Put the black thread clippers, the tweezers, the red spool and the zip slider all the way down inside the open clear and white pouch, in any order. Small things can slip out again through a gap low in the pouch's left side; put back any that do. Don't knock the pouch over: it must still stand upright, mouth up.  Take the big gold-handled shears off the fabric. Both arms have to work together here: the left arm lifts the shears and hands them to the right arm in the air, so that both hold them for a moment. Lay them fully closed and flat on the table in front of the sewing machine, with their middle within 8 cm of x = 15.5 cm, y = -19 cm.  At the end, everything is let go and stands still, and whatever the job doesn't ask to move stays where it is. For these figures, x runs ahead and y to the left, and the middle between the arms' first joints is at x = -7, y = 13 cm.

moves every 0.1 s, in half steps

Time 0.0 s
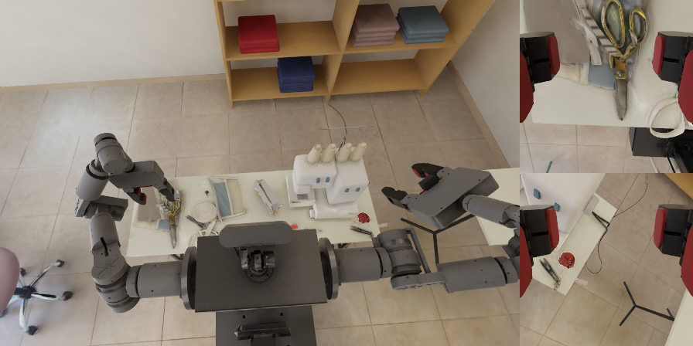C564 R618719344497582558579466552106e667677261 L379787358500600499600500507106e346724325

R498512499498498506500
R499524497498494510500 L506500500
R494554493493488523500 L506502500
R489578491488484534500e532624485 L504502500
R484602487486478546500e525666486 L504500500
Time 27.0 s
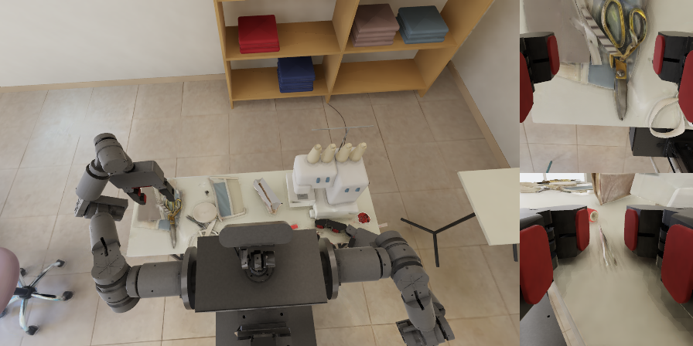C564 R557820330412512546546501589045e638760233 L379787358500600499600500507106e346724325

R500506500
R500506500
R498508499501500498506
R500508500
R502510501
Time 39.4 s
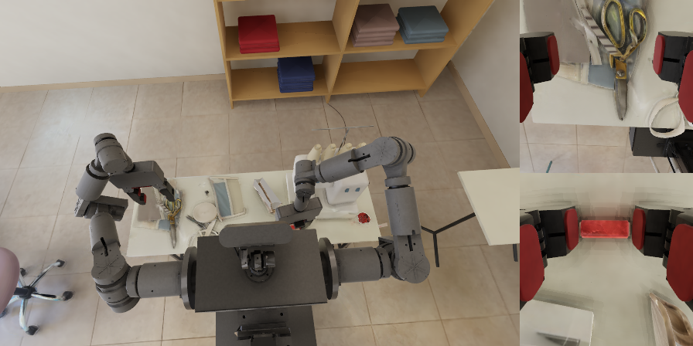C564 R532822333500600500403500474062e581663340 L379787358500600499600500507106e346724325

R500500500500500500489
R502500501500500500489
R500500500500500500489
R500500500500500500489
R500500500500500500489
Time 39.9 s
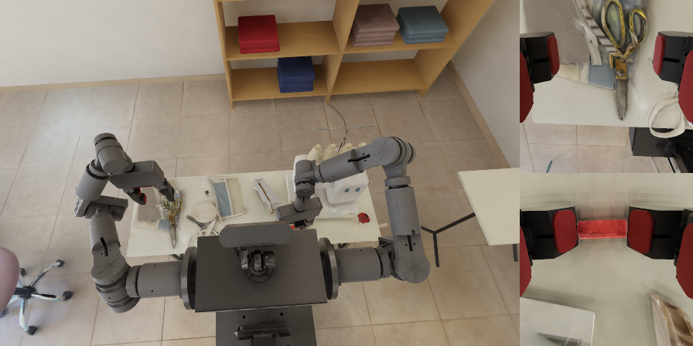C564 R532822333500600500403500474030e581663340 L379787358500600499600500507106e346724325

R500500500500500500489
R500500500500500500492
R500500500500500500494
R500500500500500500495
R500500500500500500495
R500500500500500500505
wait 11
R500484500
R500470500
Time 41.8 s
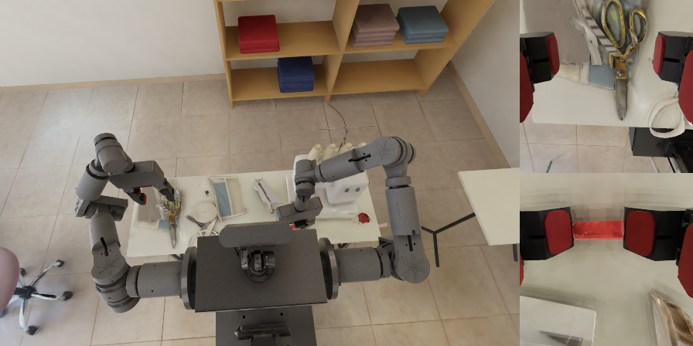C564 R532820333500600500403500474023e581662340 L379787358500600499600500507106e346724325

R499452502
R497438501
R499452502
R499468502
R500484500
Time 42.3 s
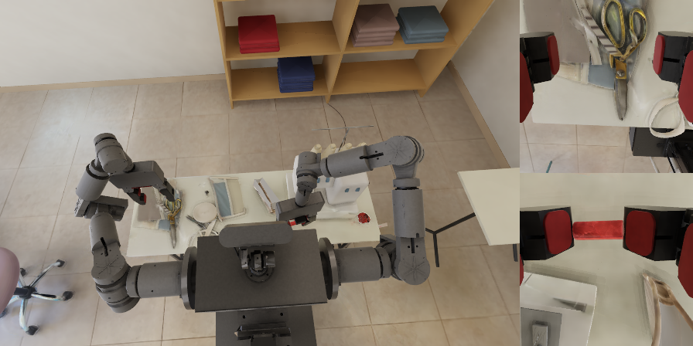C564 R532809333500600500403500474023e586657337 L379787358500600499600500507106e346724325

hold
Re504506506
Re504506506
hold
hold
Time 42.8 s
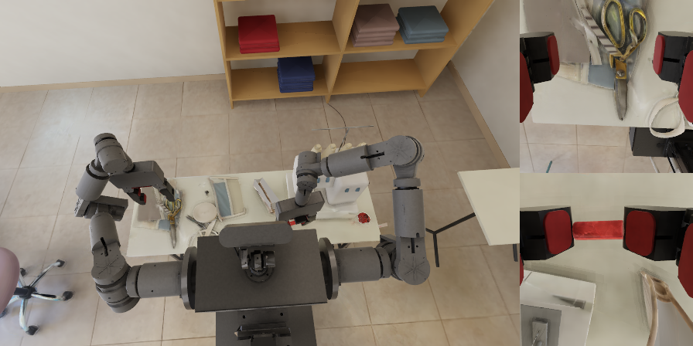C564 R531808334500600500403500474023e587657337 L379787358500600499600500507106e346724325

hold
R497488503500506500500
R493474506500512500500
R484446507498528499500
R478418512498542499500
R465404527496556500500
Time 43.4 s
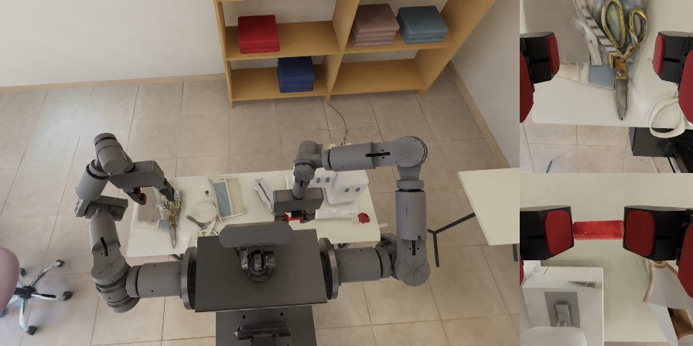C564 R528795336500600499400500500023e587653333 L379787358500600499600500507106e346724325

R457396541495566502500
R452420558496566505500
R450444575496562505500
R444464585495560507500
R442478593496560509500
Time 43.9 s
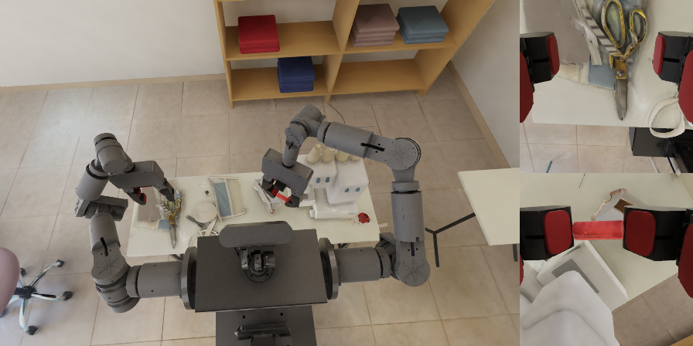C564 R513777356493600497418496556023e582652332 L379787358500600499600500507106e346724325

R446486590496558509500
R448490589496554509500
R457494573495542507500
R466496557496534505500
R479498535498524504500
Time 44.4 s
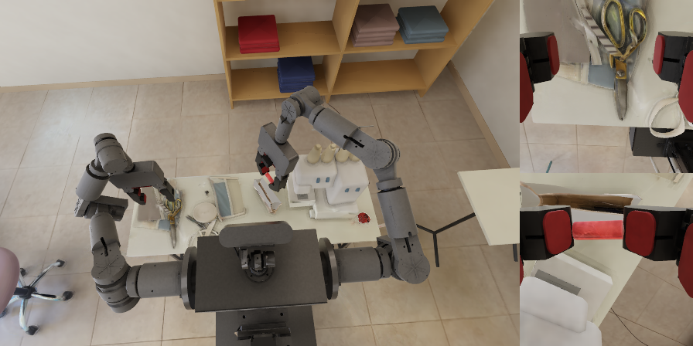C564 R502774377485599499448493585023e573661336 L379787358500600499600500507106e346724325

R487500521499514502500
R494500509
hold
hold
hold
R492510493500500500490
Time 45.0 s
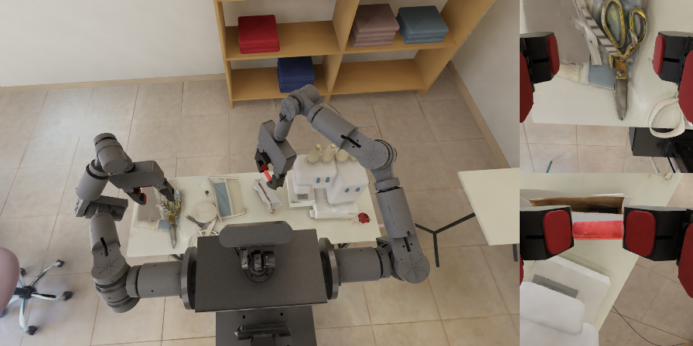C564 R500775379484599500452493587023e571662337 L379787358500600499600500507106e346724325

R482516486
R478528485
R477538486500498500490
R488532493
R499526497
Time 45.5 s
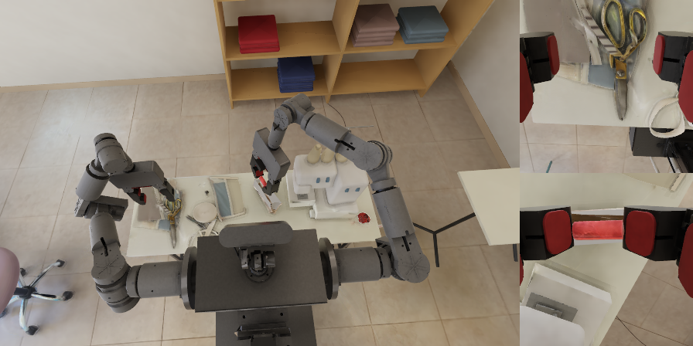C564 R495782375484599499451493587022e569664337 L379787358500600499600500507106e346724325

R500514500
hold
R500500500500500500540
R501500498500500500540
R500494500500500500540
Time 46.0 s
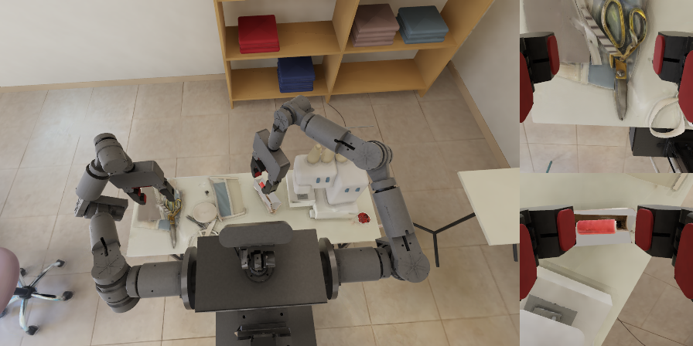C564 R495783375484599499451493587060e569664338 L379787358500600499600500507106e346724325

R500488500500500500540
R501484498498500499540
R500482500500500500518
R500472500500500500506
R500462500e501496498
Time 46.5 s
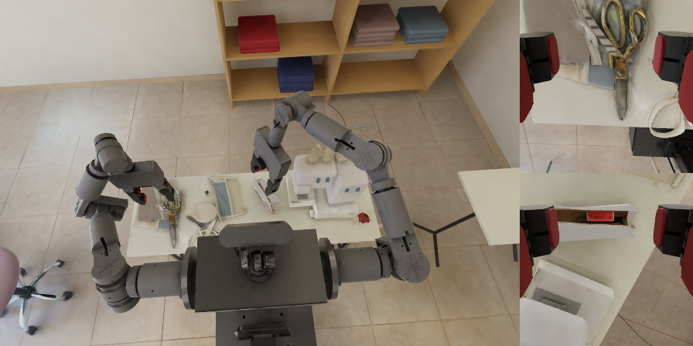C564 R496778375485599498451494587106e568664337 L379787358500600499600500507106e346724325

R501464498
R501468498
R501478498
R501488498
R500494500
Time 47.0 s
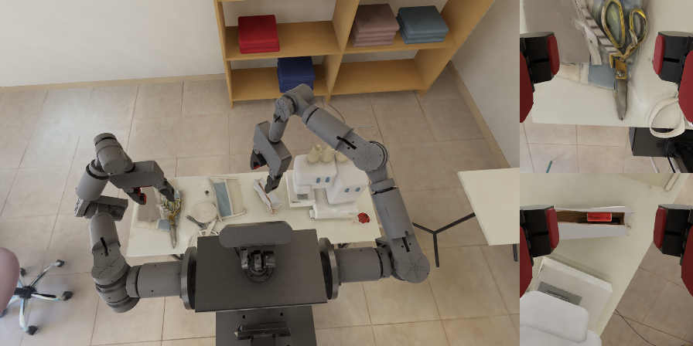C564 R496772375485599499451494587106e568663336 L379787358500600499600500507106e346724325

hold
hold
hold
L504510491494498500500
L507520483487498499500
L517542468476496496500e497490501
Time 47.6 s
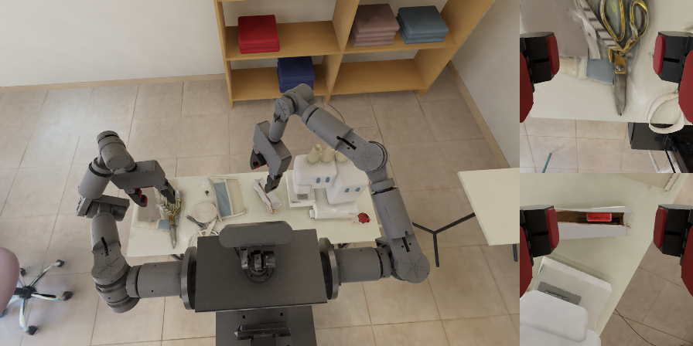C564 R496772375485599499451494587106e568663336 L381791355501600492600500508106e347725326

L523560453465494496500e502490505
L527564449460492497500
L528566447458492496500
L526560452463494496500
L521552459469494496500e532508517
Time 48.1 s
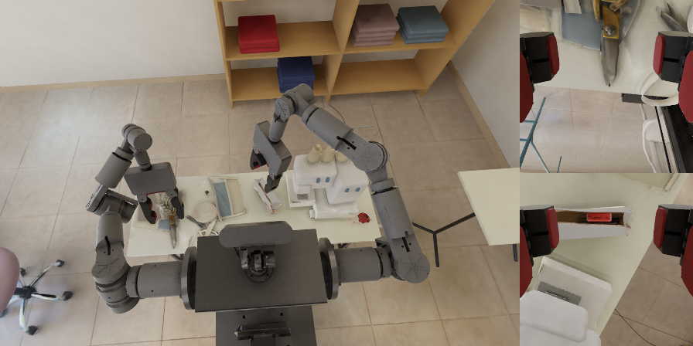C564 R496772375485599499451494587106e568663336 L387807342506590458599500515106e354728330

L516536472479496498500e519500512
L509522484487498499500
L505510493494500500500
hold
hold
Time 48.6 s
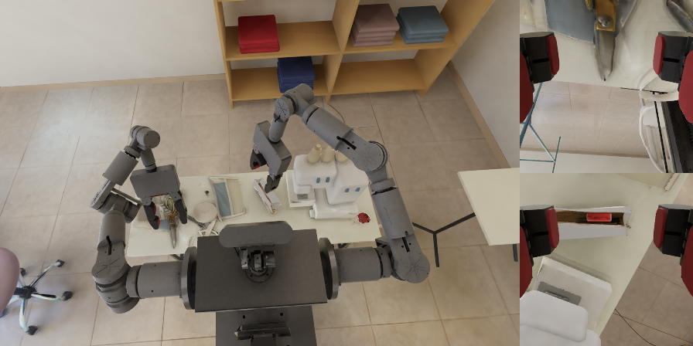C564 R496772375485599499451494587106e568663336 L389812338507586450599501516106e357729332

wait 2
L497514501500500500479
L496528505500500500479
L498532506500500500487
L498532504500500500495
L497526501500500500515
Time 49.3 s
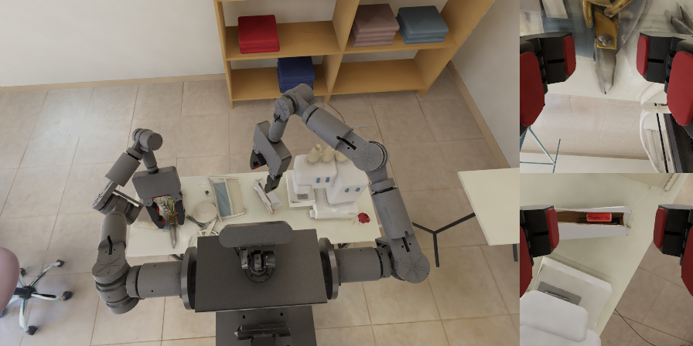C564 R496772375485599499451494587106e568663336 L388818339507586450599501516069e358730331

L500520500
L502512501501500498460
L499506502501500498460
L505506504501500498491
L502496501500500500473
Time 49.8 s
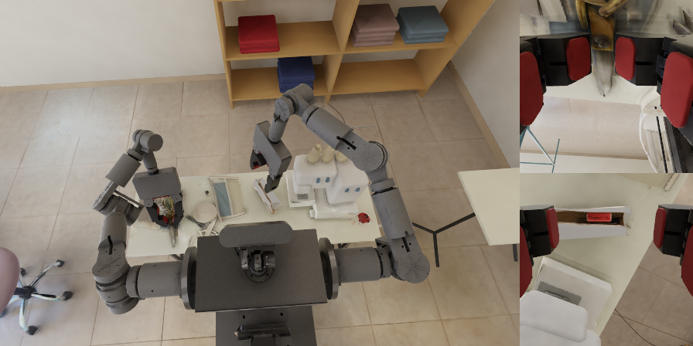C564 R496772375485599499451494587106e568663336 L388819340508586450599501516009e357731331

L504498502
hold
hold
hold
L501490498
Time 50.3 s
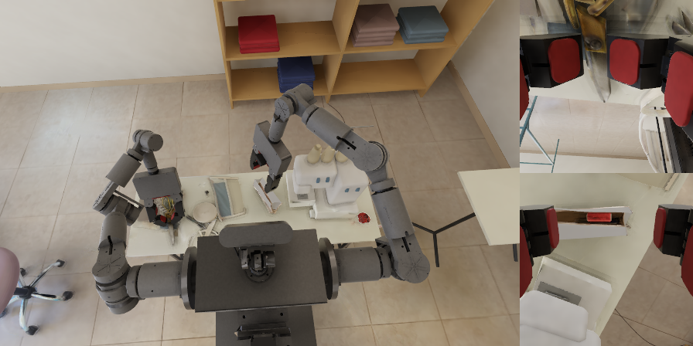C564 R496772375485599499451494587106e568663336 L389819340508586450599501517003e358731331

L500480500
L500470500
L500462500
L500456500
L500452500
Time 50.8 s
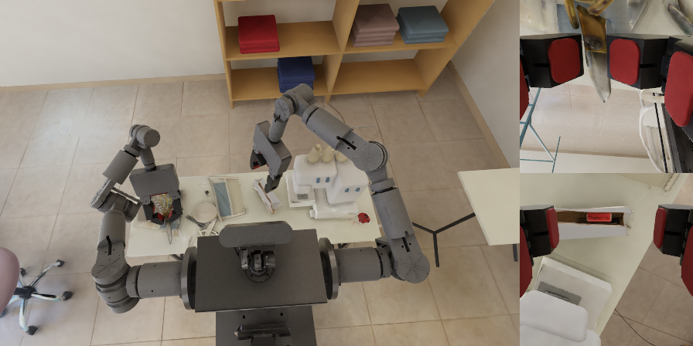C564 R496772375485599499451494587106e568663336 L388810339507586450599501516003e357727332

L500464500
L500478500e493478501
L500490500e494484500
hold
hold
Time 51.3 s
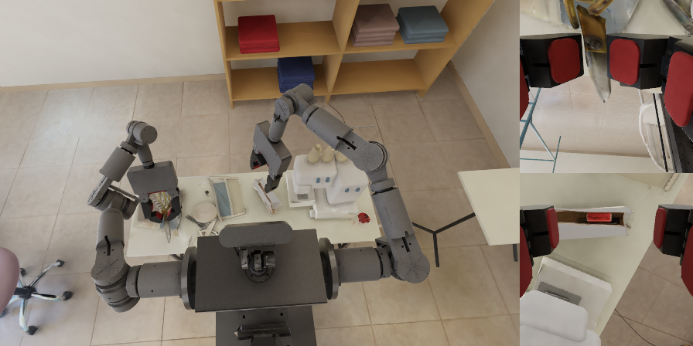C564 R496772375485599499451494587106e568663336 L389806339507586450599501516003e356723332

hold
R491498496496510505500 L505494504500490496498
R480498490491518507500 L511488509499480493498
R461496480479540513500 L525472519496458488498
R443494470470558520500 L537460526495438481498
R434492466466568525500 L543452528494430478498
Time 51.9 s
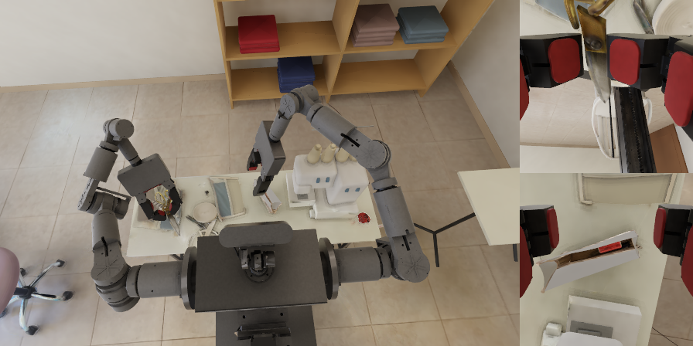C564 R486770370471595490484506599106e573664339 L395799344535583456586491551003e348722327

R432492466463572526500 L548448526490426477498
R432490466462572525500 L547452517488434476498
R432490466462572525500 L545458512488442476498
R430490465460570525500 L547460506484444476498
R431492468458568524500 L548458504482444475498
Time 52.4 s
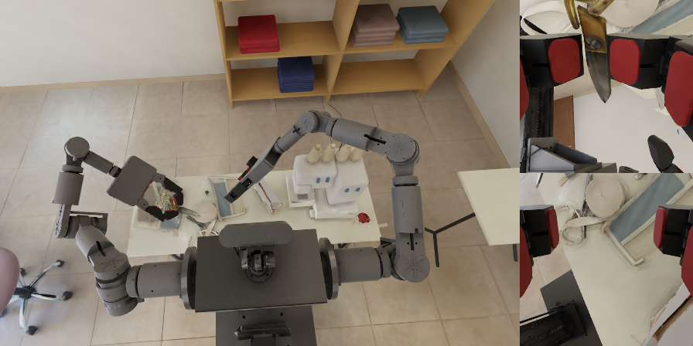C564 R467768360441579486541544580106e592665343 L408787348572567479539487591003e331729306

R430492469457566526500 L545462501484450476498
R431494468454564527500 L541468500485456479498
R434496466452560528500 L529478499489470485498
R435496465450556527500 L517490496493480491498
R447498472456548523500 L507494499497490497498
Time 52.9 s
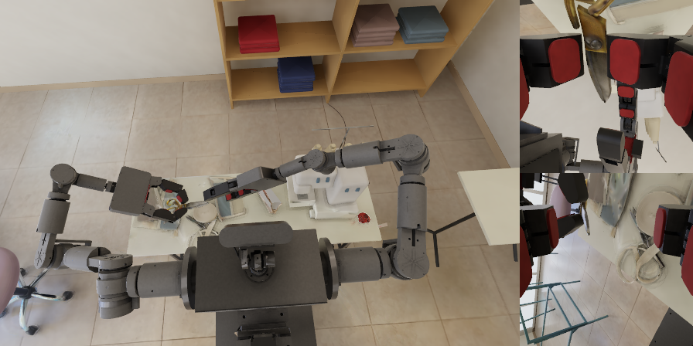C564 R450767350419558496556580523106e604676349 L416780348584554497508492599003e322733285

R453498477464540520500 L503500499e503510499
R469502485475528514500 Le505512504
R481500492484516507500
R491502496492508503500
hold
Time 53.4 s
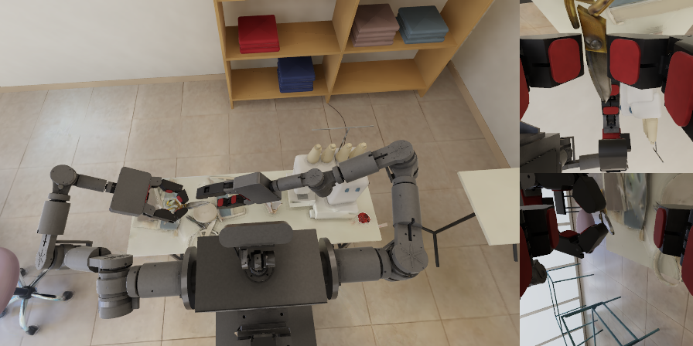C564 R443767348413550503550587498106e605691354 L416781348584554498507493599003e322734285

hold
hold
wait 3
R490504498
R479510498
R463518496
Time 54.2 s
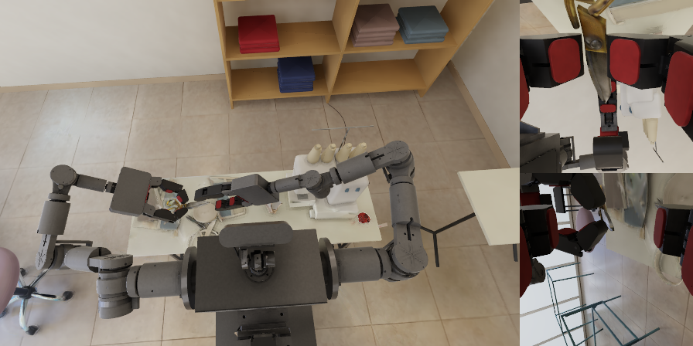C564 R440768346413550502550587498106e602693355 L416781348584554498507493599003e322734285

R450524495
R449526492
R450524490
R464518494
R478510495
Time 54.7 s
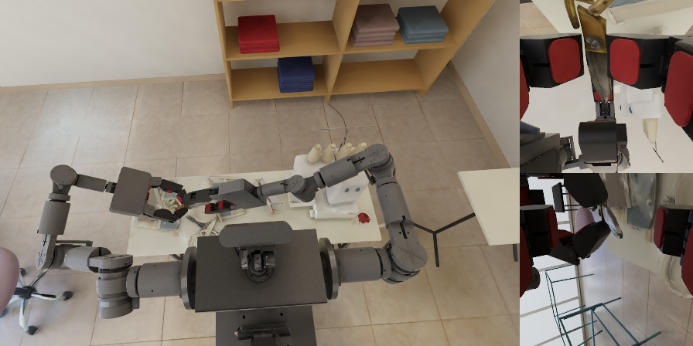C564 R429774344413550502550587499106e590698356 L416781348584554498507493599003e322734285

R490504498500500500460e486494498
R498502499500500500460e494490498
R500500500502498501460
R500500500500498500460
R498500499500500500494
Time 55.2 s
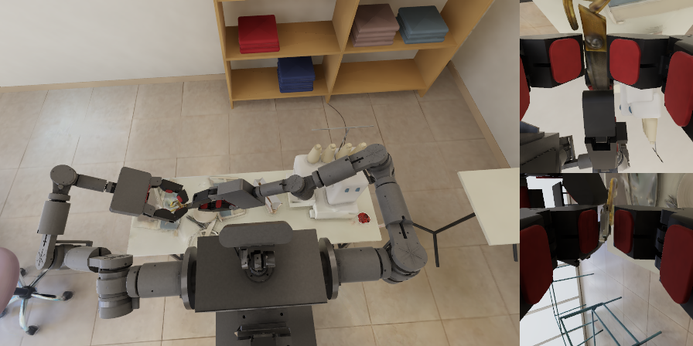C564 R428774344413550502550587499009e589698356 L416780348584554498507493600003e322734285

R500500500500500500490
hold
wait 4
R497500501
R494502500
R489506500
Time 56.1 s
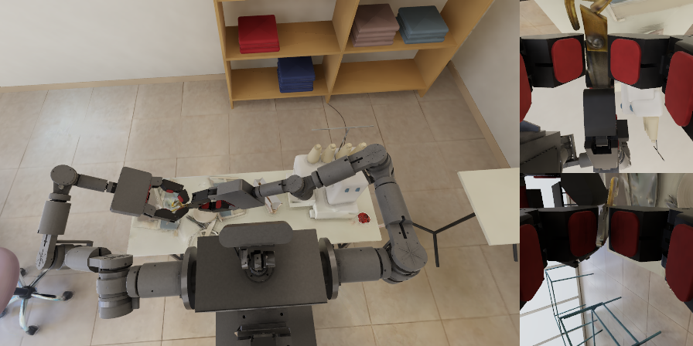C564 R427775344413550501550587499002e588698356 L417780348584554497508493599003e322734285

R485510500
R483510500
R483508500
R487506499
R494504500
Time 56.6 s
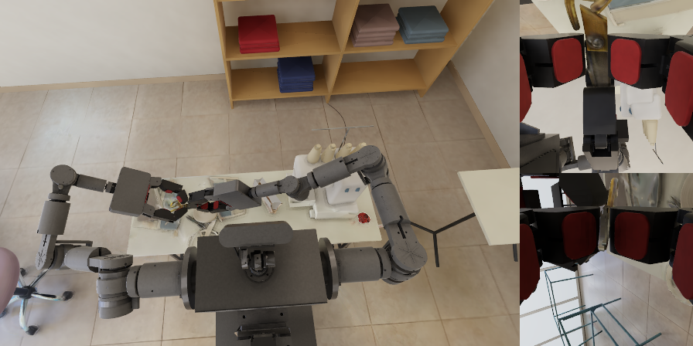C564 R424777345413550502550587499002e585700356 L416781348584555498507493600003e322734285

hold
hold
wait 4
L494496500500500500540
L487492501500500500540
L478486502500500500540
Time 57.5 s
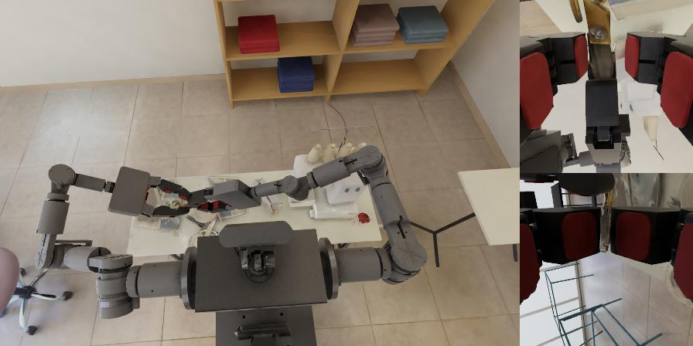C564 R424777346413550502550587498002e585700356 L415779348584554497508493599055e322733285

L471484501500500500540
L463478500500500500540
L456474502500500500526
L456474502502500501509
L459476500
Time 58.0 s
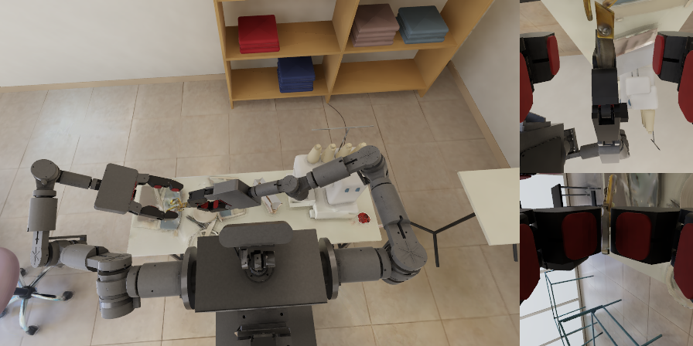C564 R424777346413550502550587498001e585700356 L405773348584554498508492599106e321728286

L467482502
L476488501
L487494501
L496500500
hold
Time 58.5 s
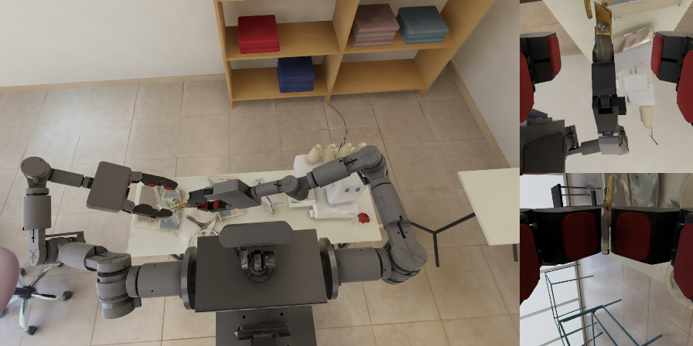C564 R424777346413550502550587498001e586699356 L401769349584553498507492599106e321726287

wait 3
R514500497499500497499
R528500496
R559498492497498492499
R588498491494496489499
R606496494492496488499 L507510505507504505490
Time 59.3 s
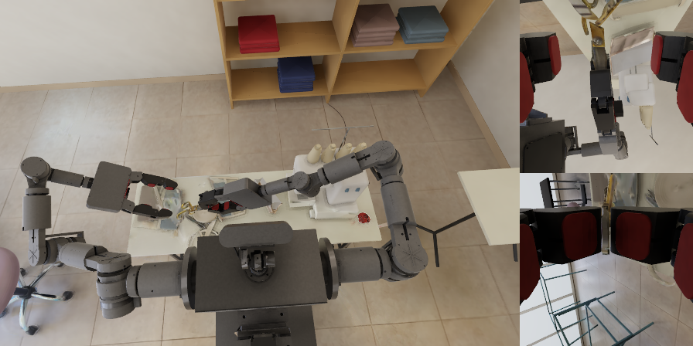C564 R439777343417555498556583497001e594690354 L401770349584554498508491599101e321726287

R615496493493496486499 L512518507513508510490
R618496492493496486499 L524540516528516520461
R615496489492496488499 L536558523542524530466
R615496489493498486499 L544568531548534537480
R616496491491498485499 L548574537548540541460
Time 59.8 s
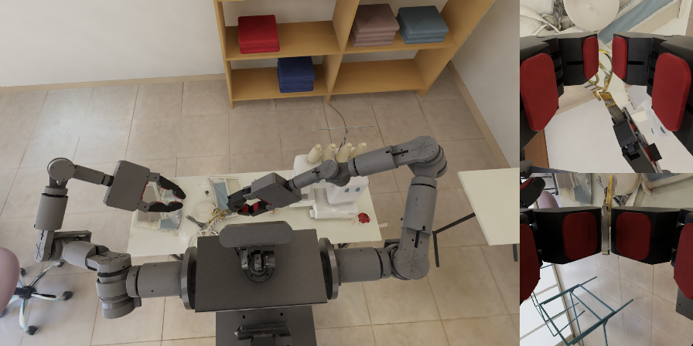C564 R470777339425565490566575493001e614672345 L409784354567574502536466587021e324729293

R617494489492496488499 L545576544541548543488
R616494487492496488499 L542574545533554546489
R615494489494496489499 L541568547526556547496
R616494485496496490499e568478446 L540562549522560548500
R616496485497498490499e571488443 L537560547517558548500
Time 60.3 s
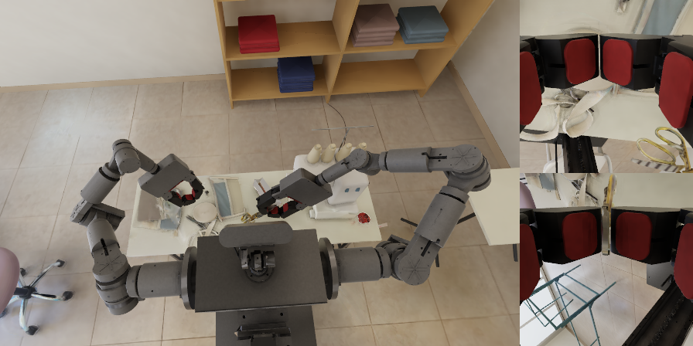C564 R501776336433572484574567491001e631662329 L420804366531595497585474545002e345729322

R617498483497498490499 L536558545513554547499
R615496482 L529548535510546539500
R613496482503502499499 L524536531509538532500e616516545
R613500483507504505499 L516526519507524520500e588532523
R616506487509504510499 L513514512504514510500
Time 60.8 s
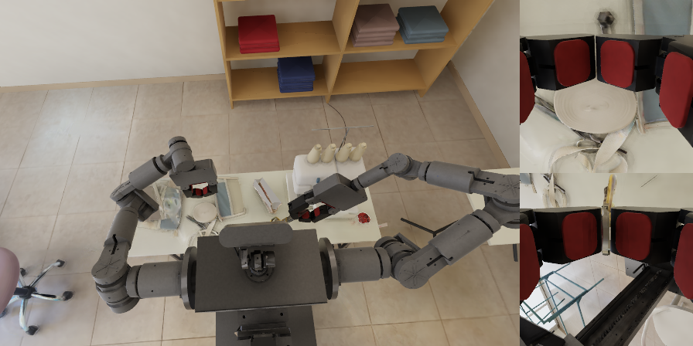C564 R533776331434574486575566492001e653666306 L427814373501600500599499511001e373730338

R612510490510504517499 L503508503500506506500
R611516493511506522499 Le525526497
R607520496511508526499 Le522534494
R607522498511508531499
R602524499511508531499
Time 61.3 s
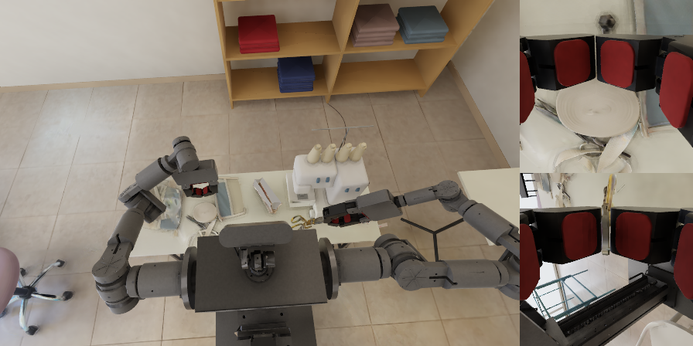C564 R563781329419558497558581496001e673694273 L426815374499600499599501510001e378734338

R598524499511508531499
R562538497507506520499 Le515522495
R529550499504504510499 Le516524493
R509540499
R503528503
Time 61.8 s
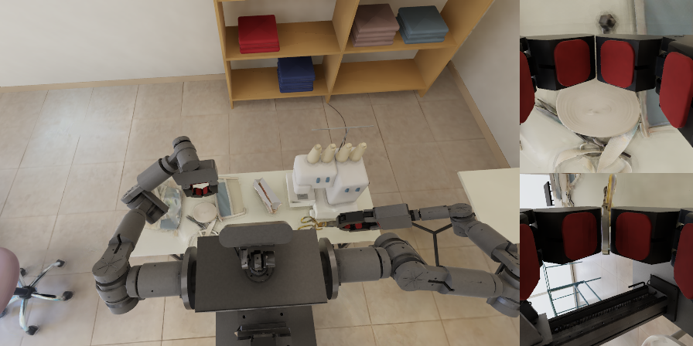C564 R575793329412547502547588498001e674705267 L426815374499600499599501510001e380735338

R501530503
R500538500
R499538497e498518514
R499532502 Le508514497
R500530504 Le508512497
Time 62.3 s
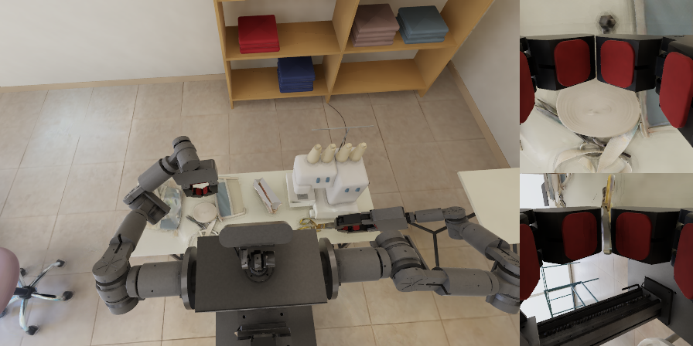C564 R575801329412547503547588499001e673709270 L426815374499600499599501510001e381737338

R499532502
R499526502
R500520500
R500510500
hold
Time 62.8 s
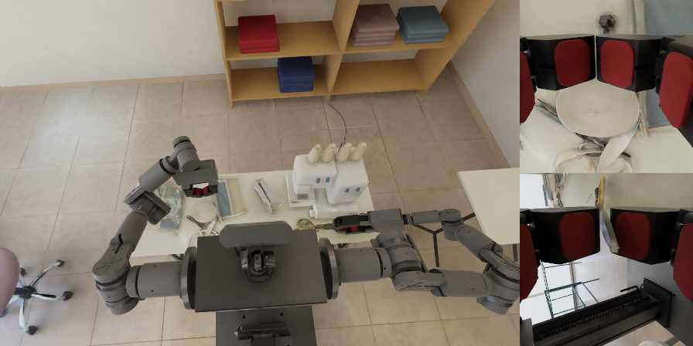C564 R574806329411546503546589499002e673716269 L426815374499600499599501510001e381737338

hold
hold
R504504500500500500540
R508506501500500500540
R509504499500500500540
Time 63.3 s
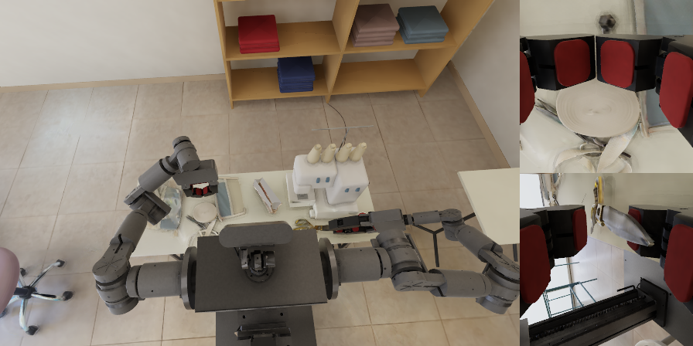C564 R576808329412548503547588499051e673716269 L426815374499600499599501510001e381737338

R509500499500500500540
R511500500499500497540
R511498500500500496527
R513502499501500487518
R513506499499500480500
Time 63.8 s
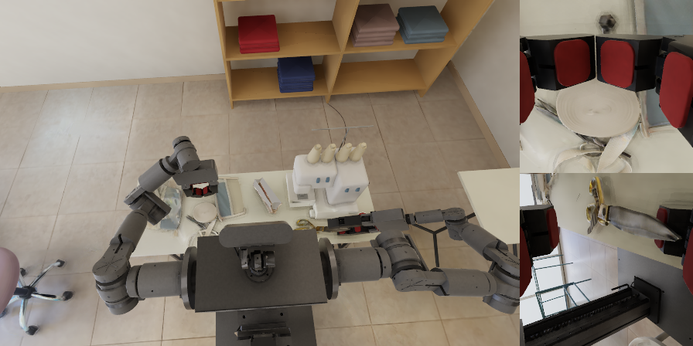C564 R579808329415553503553585499106e673710270 L426815374499600499599501510001e381737338

R516508498497500475500
R519510497498500473500
R523512496498500473500
R526514495499500476500
R526512494499500480500
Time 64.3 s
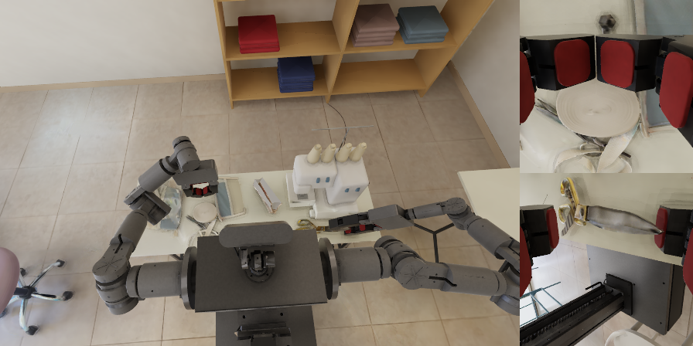C564 R584809329429571502571571498106e674700267 L426815374499600499599501510001e381737338

R531506498500500485500
R539504499499500491500
R540502497
R542500498
R546500499
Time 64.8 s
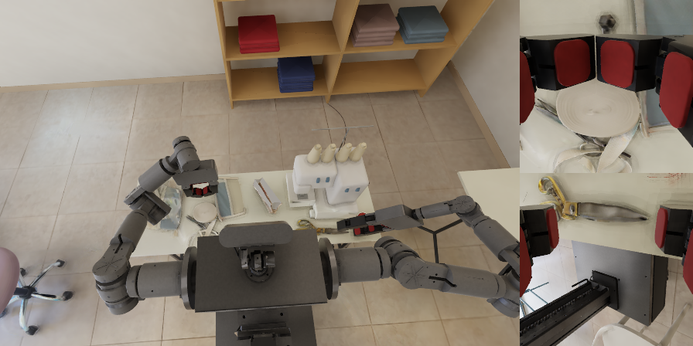C564 R595811328434575501575566498106e674701264 L426815374499600499599501510001e381737338

R546498499
R544498498
R544500498
R546500499
R539498499
